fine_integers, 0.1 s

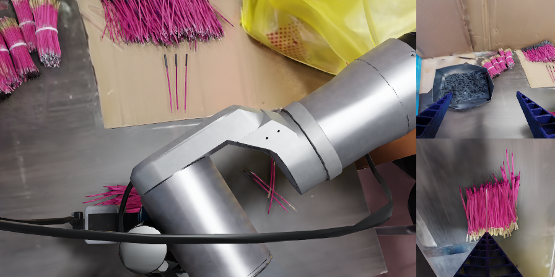R 232 85 41, 3 7 -100, 95 -33 0, 0. L 352 328 237, 81 -20 -56, -26 -97 -3, 103. Camera 226 141 715, 13 -21 -97, -37 -92 15
23156,8531,4138,-25240,-18003,-938,45,35202,32787,23721,26662,-3732,14325,10340

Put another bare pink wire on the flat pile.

23248,8531,3651,-25261,-17990,-934,792,35202,32787,23721,26662,-3732,14325,10340
